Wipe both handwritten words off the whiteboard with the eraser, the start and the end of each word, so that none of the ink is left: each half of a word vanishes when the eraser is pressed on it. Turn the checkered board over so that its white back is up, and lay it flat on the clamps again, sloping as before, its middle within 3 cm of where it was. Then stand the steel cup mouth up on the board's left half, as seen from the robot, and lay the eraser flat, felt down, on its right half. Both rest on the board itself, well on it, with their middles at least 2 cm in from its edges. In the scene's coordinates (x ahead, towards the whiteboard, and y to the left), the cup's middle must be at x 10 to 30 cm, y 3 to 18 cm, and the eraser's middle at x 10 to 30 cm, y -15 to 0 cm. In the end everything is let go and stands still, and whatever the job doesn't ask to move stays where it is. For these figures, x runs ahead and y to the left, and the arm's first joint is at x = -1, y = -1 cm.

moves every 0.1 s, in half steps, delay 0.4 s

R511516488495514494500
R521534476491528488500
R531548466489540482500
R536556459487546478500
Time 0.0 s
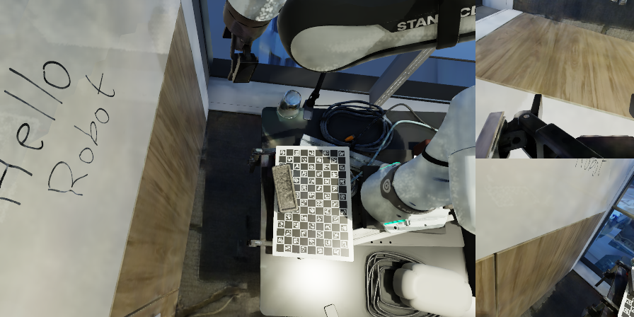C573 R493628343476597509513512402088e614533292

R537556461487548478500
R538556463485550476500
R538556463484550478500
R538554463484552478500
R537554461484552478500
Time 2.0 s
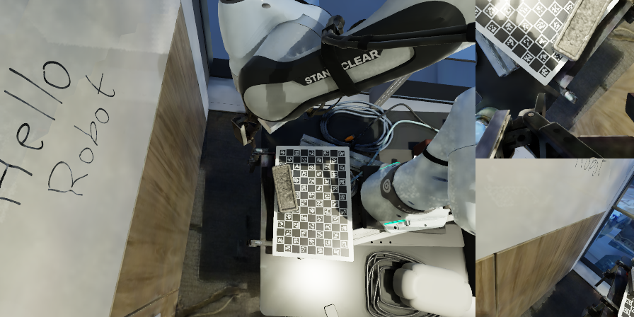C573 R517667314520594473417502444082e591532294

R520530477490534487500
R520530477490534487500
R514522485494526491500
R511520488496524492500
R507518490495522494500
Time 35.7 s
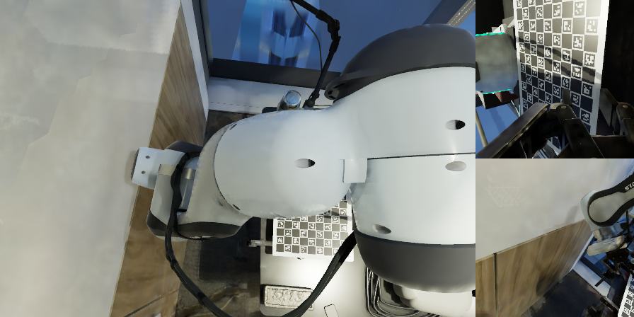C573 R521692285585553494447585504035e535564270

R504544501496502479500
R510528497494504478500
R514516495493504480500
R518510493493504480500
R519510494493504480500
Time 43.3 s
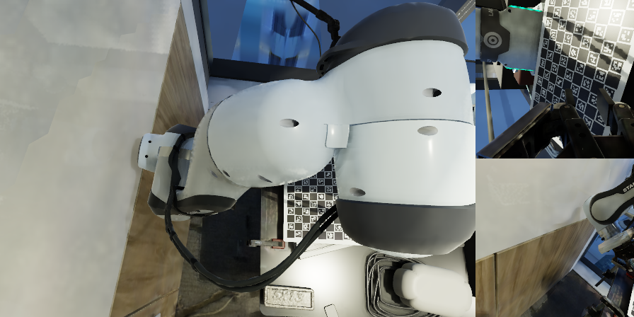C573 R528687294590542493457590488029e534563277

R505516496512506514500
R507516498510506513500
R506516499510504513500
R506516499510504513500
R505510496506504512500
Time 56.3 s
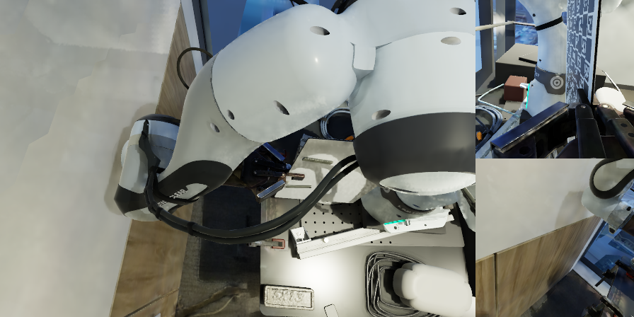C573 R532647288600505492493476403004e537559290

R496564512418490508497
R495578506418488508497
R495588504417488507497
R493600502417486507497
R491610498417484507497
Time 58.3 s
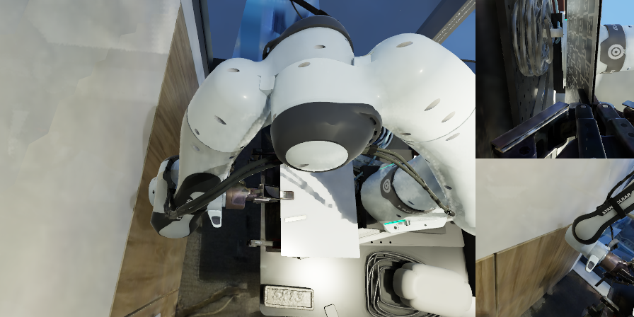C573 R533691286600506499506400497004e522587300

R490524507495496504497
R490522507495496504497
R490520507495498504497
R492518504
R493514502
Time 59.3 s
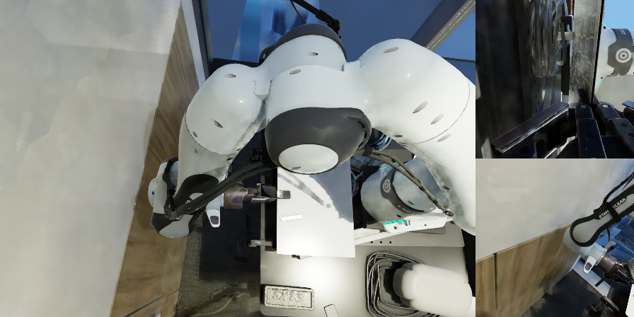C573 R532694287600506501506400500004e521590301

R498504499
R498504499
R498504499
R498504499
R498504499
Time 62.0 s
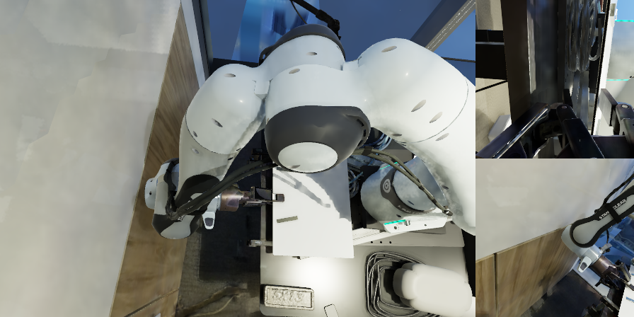C573 R529704286598520500520402501034e522590301

R502492501
R496494502
R494494501
R493496500
R496496499
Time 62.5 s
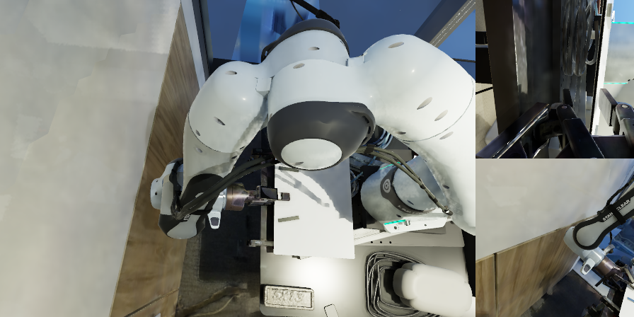C573 R532703286598518501518402501034e522588301

R496498499
R497498498
R497498498
R497498498
R497498498
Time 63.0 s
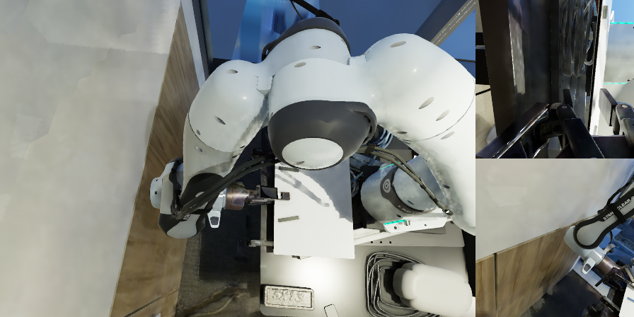C573 R532702287598519501519402500034e522588301

R497498498
hold
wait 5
R501502498
R494504498499500504500
R488504499500500507500
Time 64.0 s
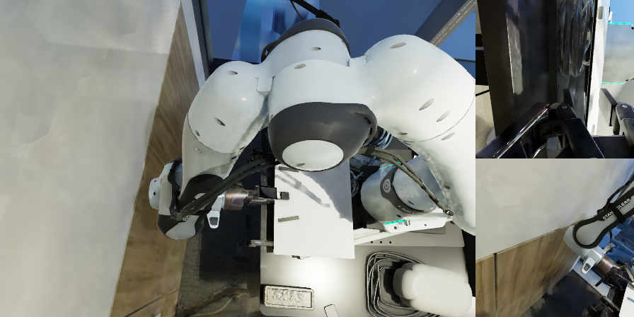C573 R531702287598518501518402500034e522587301

R478504499498500516500
R468504499499500524500
R457502500499500534500
R449498501497500540500
R450494503497498543500
R455490503496498545500
R477460517496496542506
R497432530497496538506
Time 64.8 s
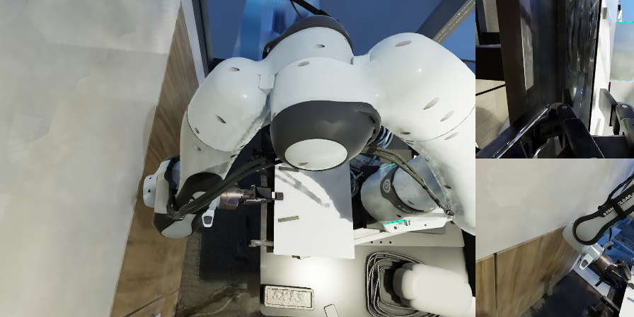C573 R524703287595531500531405499034e524583301

R514412548499500534509
R525404559503504532505
R530422573515514526510
R534442581526524519506
R534474594539540512510
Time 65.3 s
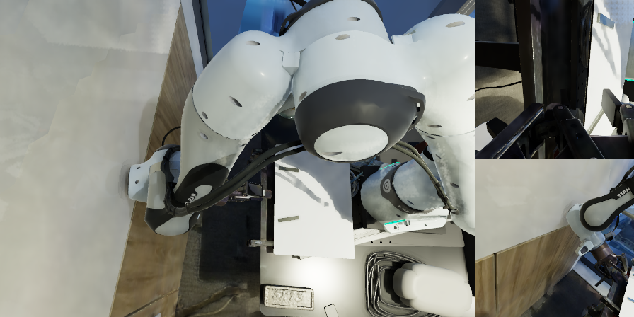C573 R517695290587549500549413497043e531570301

R532498600549552505506
R530514603553560500510
R526520602557564498506
R520522600556564495510
R512522600559562492505
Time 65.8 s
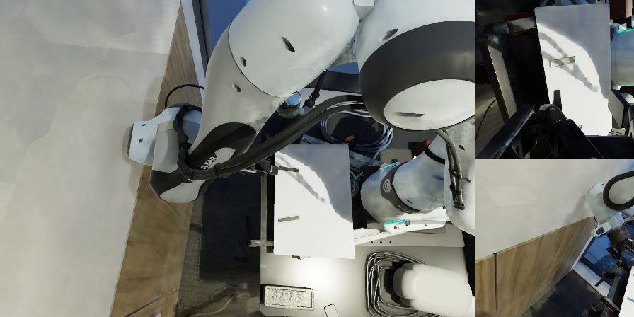C573 R520685304584554495551418474056e541558304

R507524600558560486509
R506526602559560482505
R506524605558558473509
R509522607557558468500
R508522609556556462508
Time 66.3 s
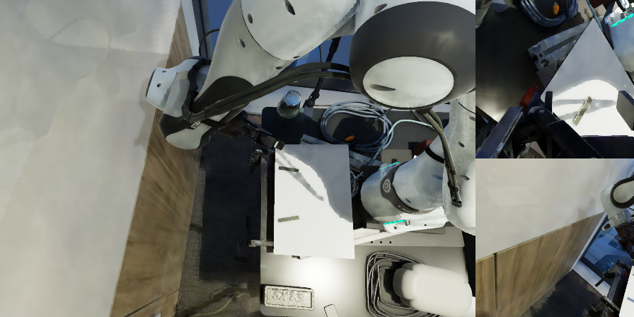C573 R525686324582554481528434430068e541560310

R507524610556556459500
R505524606551552459508
R503526602547548461500
R502524590541542463505
R500524580537536468500
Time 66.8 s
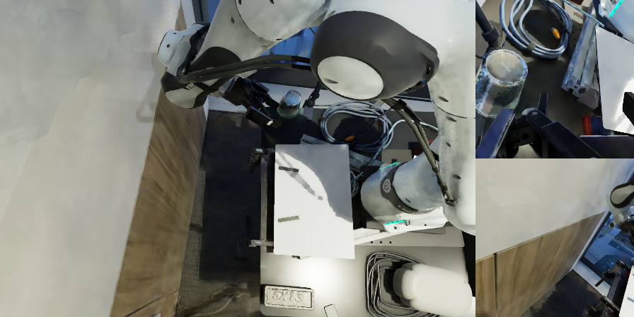C573 R528688344583548470488463408082e537569317

R499522562529528475500
R498518549522522481500
R497514530514514488500
R498512519508510493500
R500508510504506495500
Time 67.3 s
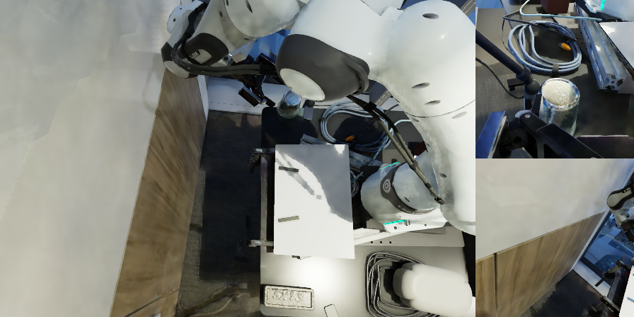C573 R530690360583539459458494409087e532583324

R501508506502504497500
R504508505
R504508505
R505506504
R505504504
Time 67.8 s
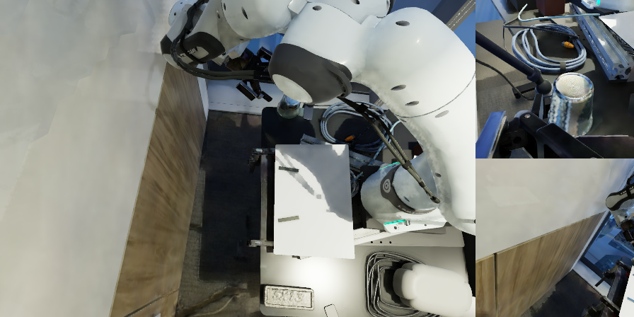C573 R529690363582538458455499411087e531589326

hold
hold
R497500498
R497500498
hold
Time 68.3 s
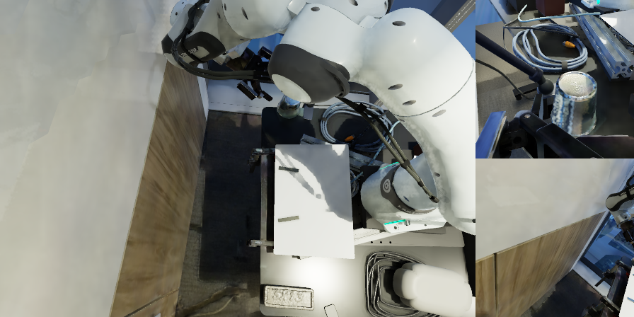C573 R530691364582537457453500412087e531590327

hold
hold
hold
R515512494492500487500
R528524489487500475500
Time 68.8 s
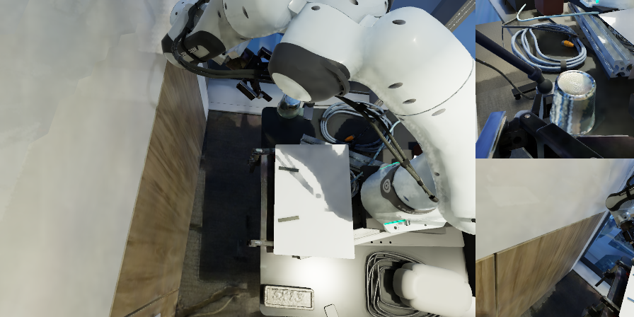C573 R529691363582537457453500412087e531592328

R536540485482500464500
R541552489480498460500
R530546497486496469500
R526542502488494476500
R520530503490494483500
R514516505492494487500
R514512505494496491500
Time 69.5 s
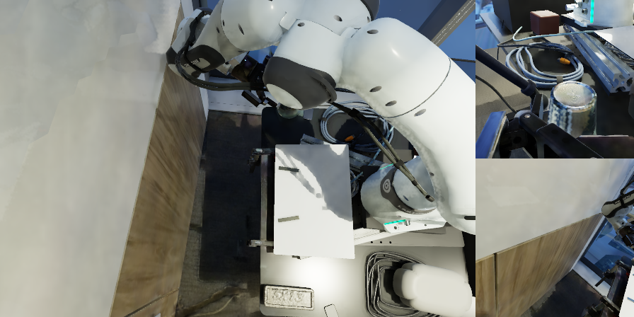C573 R536697359586515452451500413087e530604330

R514510505496496495500
R516510505
R512506507
R514506505
R518508503
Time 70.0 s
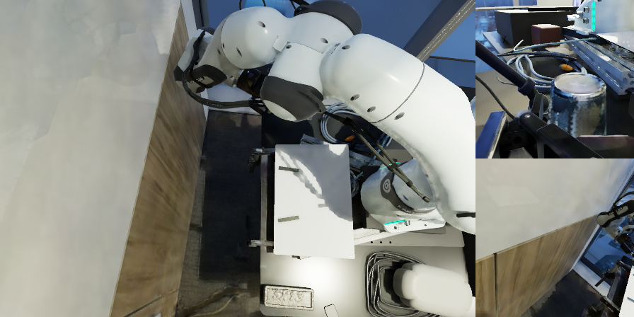C573 R539700357587507452451501413087e530613331

R520510500
R522512501
R519512502
R515510504500494503500
R514510505500494503500
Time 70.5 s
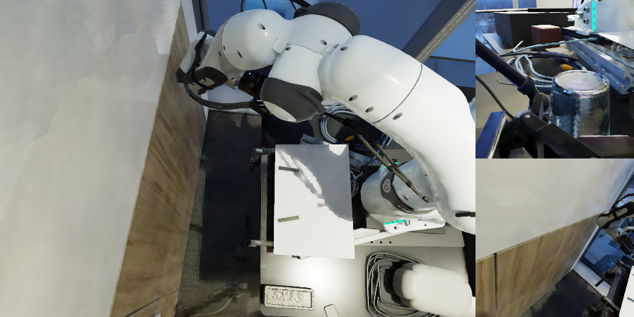C573 R540701357587506451451501413087e530614331

R511508506500494503500
R511508506500494503500
R509504504
R506500502
R503496502
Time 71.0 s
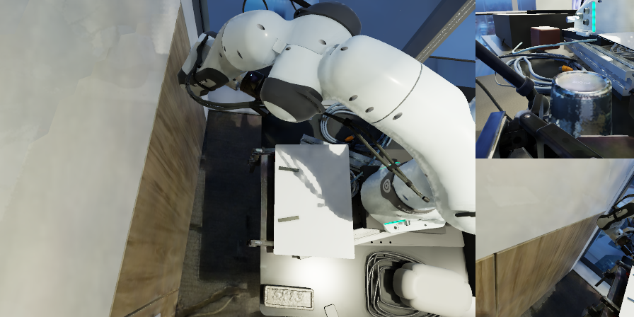C573 R541702357587505451451501413087e530614331

R500494500
R497492500
R497494500
R499496502
hold
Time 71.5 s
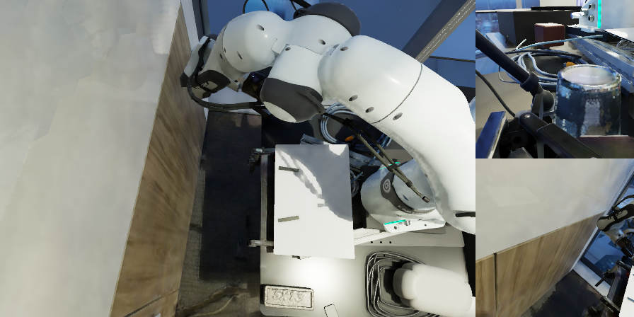C573 R542703357588506453453501412087e530614331

hold
hold
hold
hold
hold
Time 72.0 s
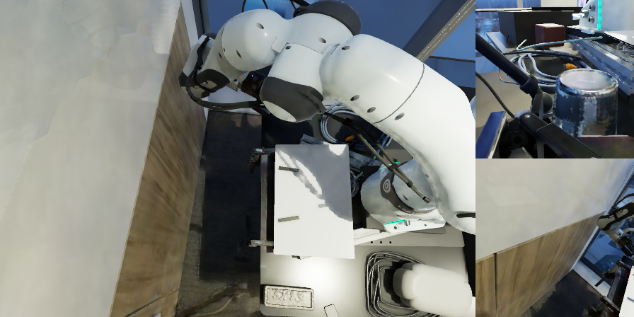C573 R542702357588506453453500412087e529613330

R502502501500500500460
R502502501500500500460
R502502501500500500460
R500502500500500500460
R500502500500500500460
R500502500500500500460
R500502500500500500460
R500502500500500500460
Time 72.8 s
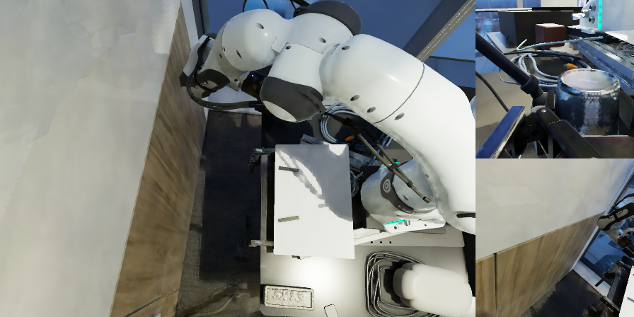C573 R542702357588506453453500412062e529613330

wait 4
R497488500
R496474499
R490446500
R486418499
R480386493497500500490
R479360484494500501490
R484358455480500507490
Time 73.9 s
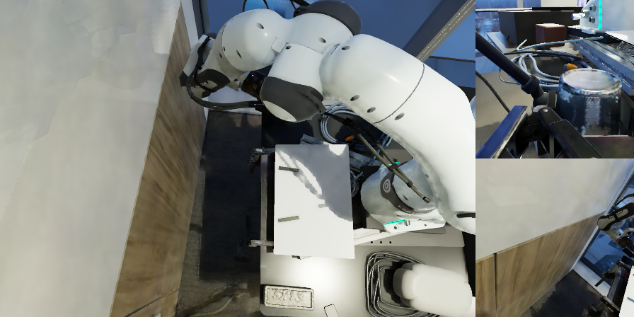C573 R542701358588507454453500411062e529610330

R492366428466500512490
R502382391447498520490
R508398363435496526490
R512408348427496530490
R513416344423498535490
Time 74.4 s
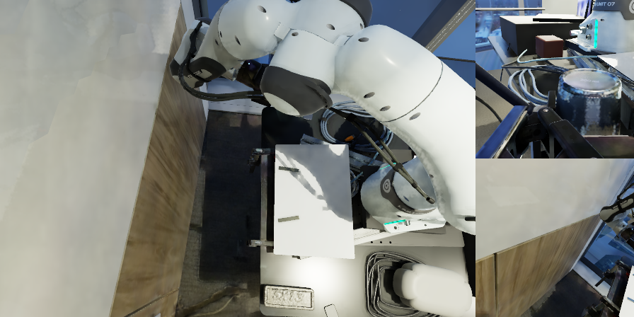C573 R538685356588508454454492411062e529599327

R512428351421500538490
R511438360421502541490
R507450375421504541490
R504458385421506541490
R501466396419508541490
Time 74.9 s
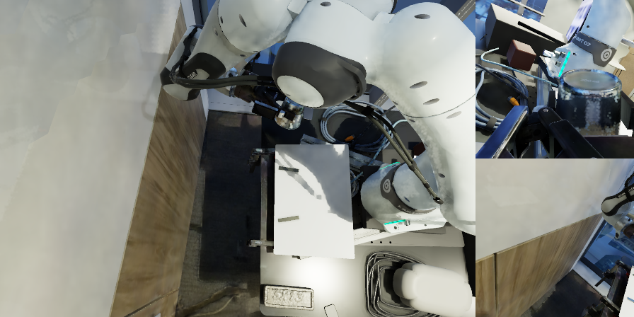C573 R538672333589503455463447424062e532582321

R496472402417508543490
R493474407417508543490
R492476408416508542490
R489474409416508542490
R489474409416508542490
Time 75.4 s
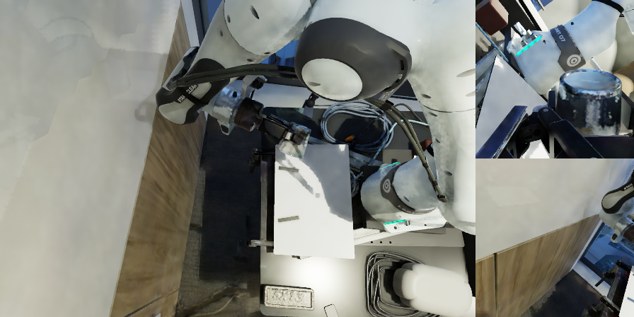C573 R538668312589500454481409462062e535573319

R489476409416508542490
R489476409416508542490
R489482409417508540490
R489490409415510539490
R492502408414510538490
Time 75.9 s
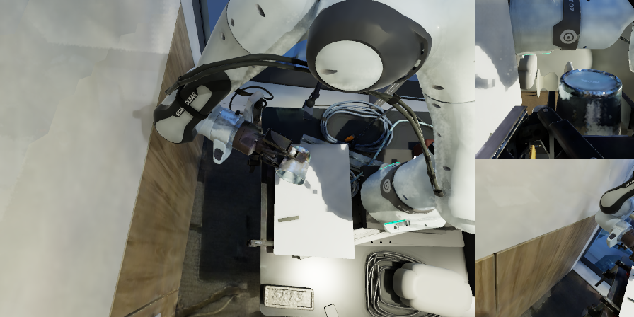C573 R537667296589497454505401515062e536571320

R493512407412512536490
R497524405411514535490
R498532403409514534490
R496534409414516530490
R495532414419516527490
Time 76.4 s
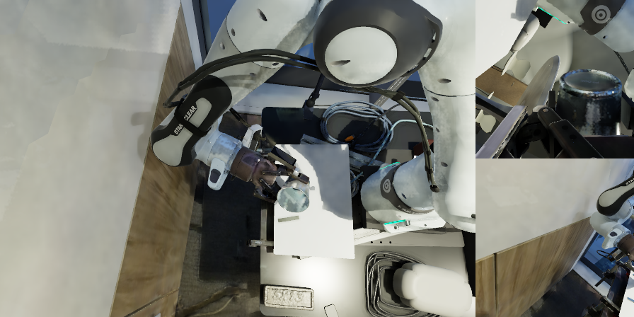C573 R536668280589496455528426561062e536573321

R492526424429514524490
R489520434437514520490
R486512449450512517490
R483506462460510513490
R478498479474508508490
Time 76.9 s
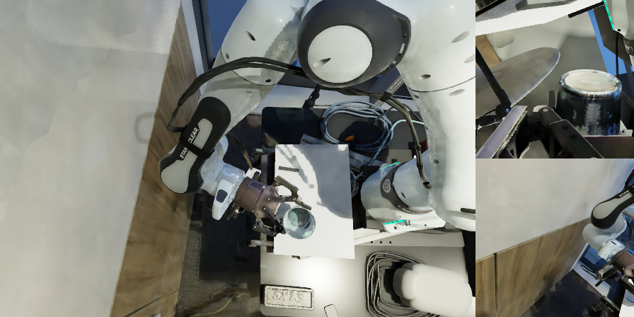C573 R539677264588491454542470586062e533582325

R477494490484506505490e506526525
R477490497490506503490e507518523
R479488502493504502490
R482490504493504502490
R483490502494502501490
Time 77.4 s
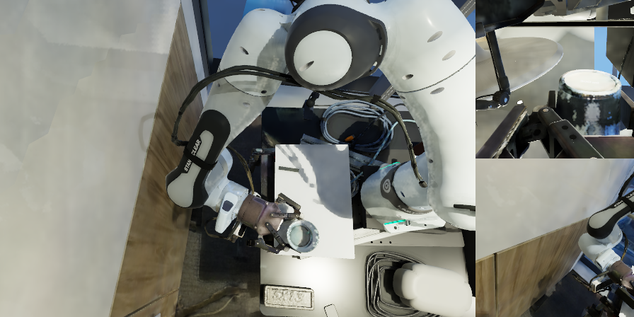C573 R540680257588487453546492588062e531589327

R486492502
R490492503
R498494503
R500492503
R502494504
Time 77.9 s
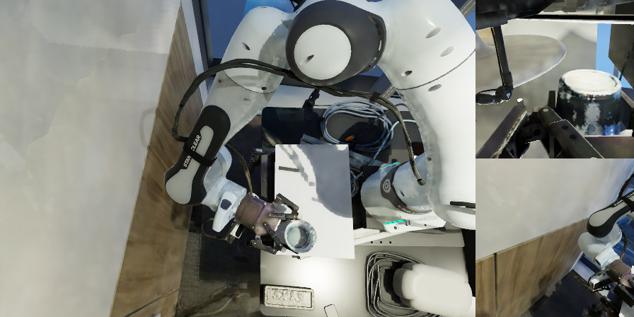C573 R537680256587487452548495587062e532591329

R500496503
hold
hold
hold
hold
